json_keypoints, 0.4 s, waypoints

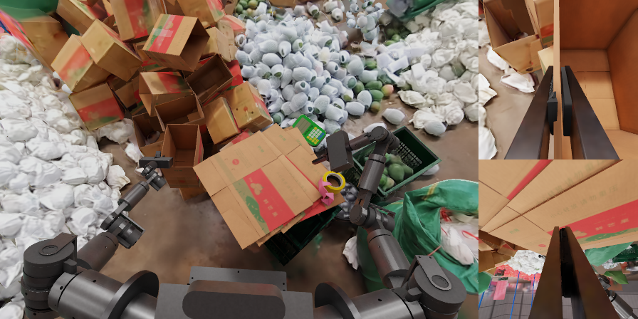R 608 -324 912, -2 62 -78, -100 -3 0, 0. L 770 485 583, 68 3 -73, 4 -100 0, 3. Camera -32 -8 2031, 49 2 -87, 6 -100 1
{"right": {"points": [610.4, -399.1, 1005.4, 617.6, -324.1, 911.5, 597.7, -324.8, 911.5]}, "left": {"points": [688.6, 481.5, 670.4, 770.8, 473.2, 582.5, 769.9, 496.4, 582.6]}}

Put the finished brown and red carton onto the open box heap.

{"right": {"points": [608.6, -398.9, 1005.5, 617.3, -324.0, 911.6, 597.3, -324.7, 911.3]}, "left": {"points": [688.9, 480.1, 666.2, 770.7, 474.3, 578.1, 769.8, 494.3, 578.2]}}
